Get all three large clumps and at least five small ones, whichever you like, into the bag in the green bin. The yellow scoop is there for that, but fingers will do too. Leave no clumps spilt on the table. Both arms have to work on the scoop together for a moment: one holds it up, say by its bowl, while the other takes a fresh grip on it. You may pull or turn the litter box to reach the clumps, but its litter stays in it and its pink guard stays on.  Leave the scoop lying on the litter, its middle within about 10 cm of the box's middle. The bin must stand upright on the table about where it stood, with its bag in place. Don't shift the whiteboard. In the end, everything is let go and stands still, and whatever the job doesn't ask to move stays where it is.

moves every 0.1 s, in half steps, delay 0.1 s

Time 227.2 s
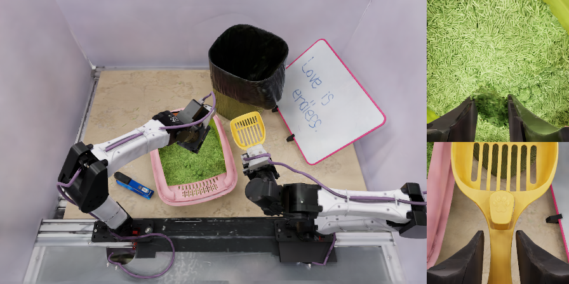C561 R534684338483523596591465524026 L484706358520589541588502452028

R506504499 L501428515514496491490
R500496500 L499432512514496491490
L498438510514496491490
L498444508514496493490
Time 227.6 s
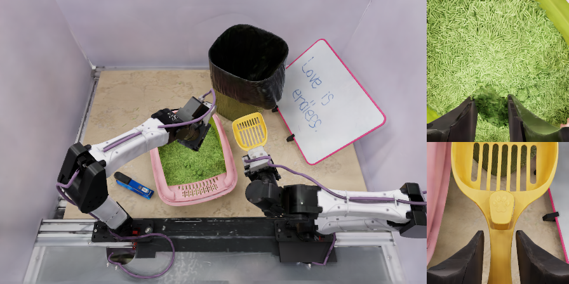C561 R535685338485522596591464523026 L484703359521588542588502452028

L496446507512496493490
L496446509512496493490
L498446510514496493490
L500450510514496493490
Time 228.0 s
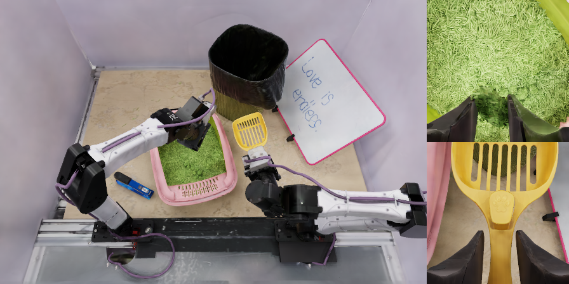C561 R535685338485522596591464523026 L484703359521588542588502452028

L498464508510498494490
L499486504
L498504500
L500510498
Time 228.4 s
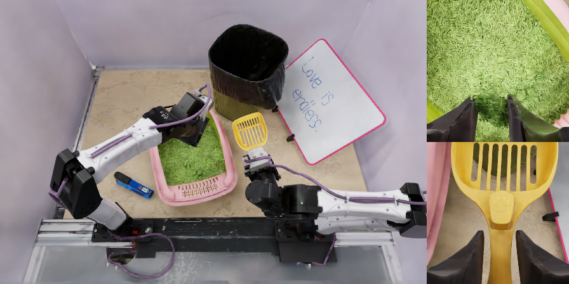C561 R535685338485522596591464523026 L484695360524584548588502453028

L500510500
L500508500
L500508500
L502508500
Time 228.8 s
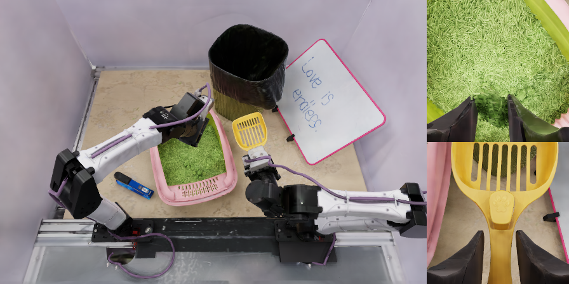C561 R535685338485522596591465523026 L484695360524584548588502453028

L502508500
L502508500
L500508500
L502506500
L500504498
L502502499
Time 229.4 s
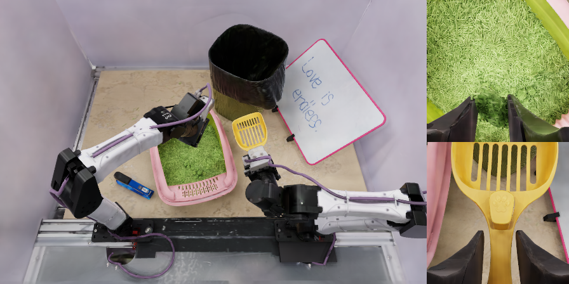C561 R535685338485522596591465523026 L484696360524585548588502453028

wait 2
L508460510510500494490
L516416520517500488490
L526376535527500484490
L530348546536500480490
L531350549537500482490
L529362548536502486490
